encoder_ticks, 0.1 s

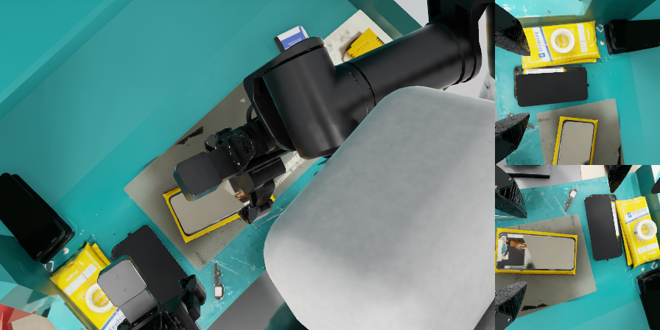R joints -42 -26 77 -119 -32 80 13, 265 40 122, 3 34 -94, 100 -8 0, 85. L joints 42 42 -6 -141 76 47 59, 179 219 121, 35 0 -94, 0 -100 0, 77. Camera 136 86 1154, 13 -9 -99, -56 -83 0
1565,1754,2919,688,1684,2953,2192,85,2521,2521,1977,444,2916,2579,2722,77

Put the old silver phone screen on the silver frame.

done
